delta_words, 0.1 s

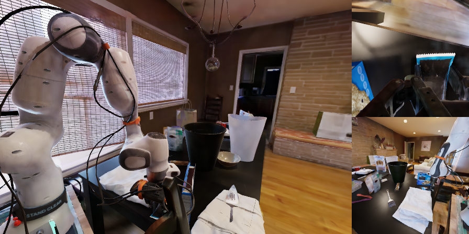R -65 525 520, 1 100 1, -94 1 35, 43. Camera 537, 0 21 98, 100 -2 0

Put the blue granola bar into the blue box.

R left 4 down 1 near 2 tipleft 1 close 40
